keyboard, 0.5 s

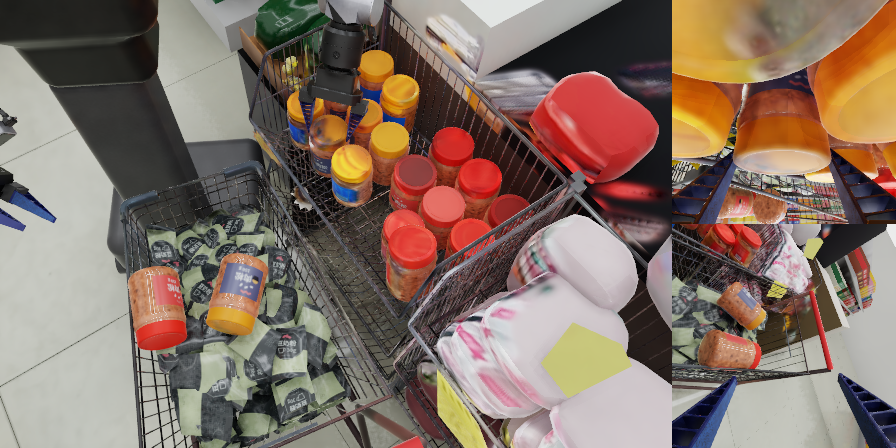R -476 785 427, 86 33 -38, 6 -82 -57, 103. L -22 1030 783, -14 87 -47, 96 0 -29, 87. Camera 1142, 0 88 47, 100 1 0

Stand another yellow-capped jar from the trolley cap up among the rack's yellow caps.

L> r10 z13
